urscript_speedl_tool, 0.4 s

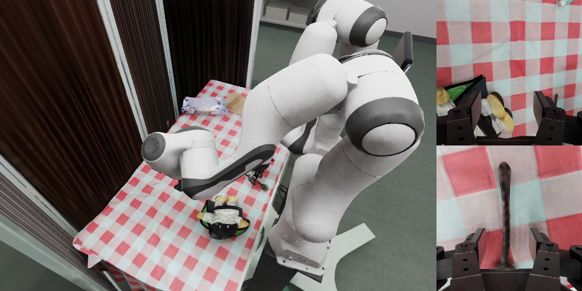R 170 908 619, 0 100 0, 65 0 76, 40. L -84 733 507, 21 91 37, 45 -42 78, 48. Camera 934, 0 75 67, 100 0 0

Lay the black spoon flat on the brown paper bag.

speedl(in_tool([0.000, 0.000, 0.001, 0.00, 0.00, 0.00]), a=5) # right
rq_move(134) # right
speedl(in_tool([0.000, 0.000, 0.000, 0.00, 0.00, 0.00]), a=5) # left
rq_move(112) # left
